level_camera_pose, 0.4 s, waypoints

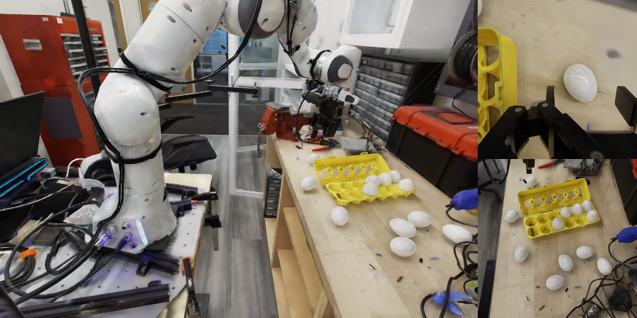R 328 365 865, -17 99 -4, -25 -1 97, 64. Camera 478, 1 47 88, 100 -2 0
R582591466483599496475499597064

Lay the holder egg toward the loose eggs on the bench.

R587581450498600499476500597064
